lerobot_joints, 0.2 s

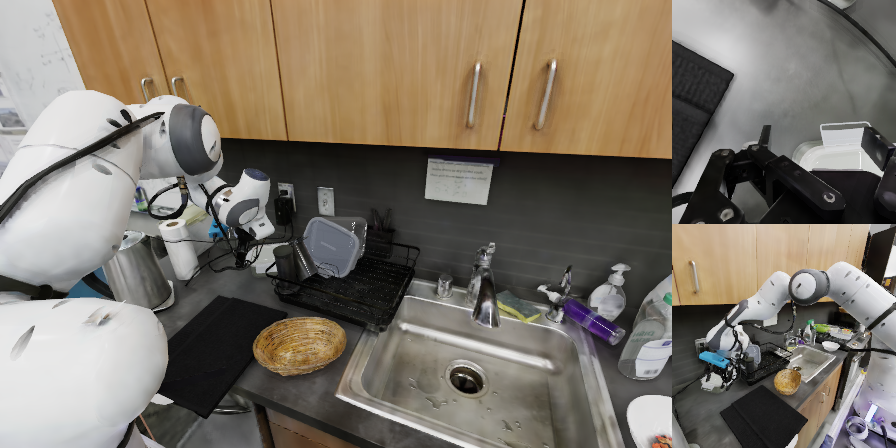R joints 23 54 1 -86 37 147 55, 658 339 216, 3 40 -92, 89 41 21, 88. Camera -61 -336 808, 81 36 -46, 38 -93 -6
{"j1.pos": 22.9, "j2.pos": 54.3, "j3.pos": 0.6, "j4.pos": -86.3, "j5.pos": 37.3, "j6.pos": 146.5, "j7.pos": 55.3, "grip.pos": 100}

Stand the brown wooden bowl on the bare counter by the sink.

{"j1.pos": 22.6, "j2.pos": 55.1, "j3.pos": 0.9, "j4.pos": -85.5, "j5.pos": 37.6, "j6.pos": 147.8, "j7.pos": 55.0, "grip.pos": 99}
